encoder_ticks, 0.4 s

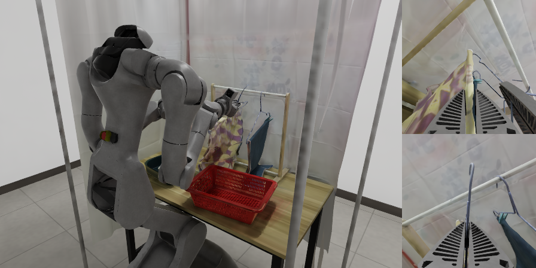R joints -81 4 -22 -133 23 -33 -25, 614 -23 389, 98 18 -10, 12 -89 -44, 5. L joints 85 -2 5 -133 -65 37 29, 589 35 322, 90 -37 -23, -3 -59 81, 21. Camera -587 -772 734, 72 60 -34, 64 -77 0
1129,2098,1800,530,2309,1669,1768,5,3010,2023,2107,536,1312,2471,2377,21

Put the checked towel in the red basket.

1129,2098,1800,530,2309,1669,1769,1,3012,2023,2109,537,1313,2471,2377,21
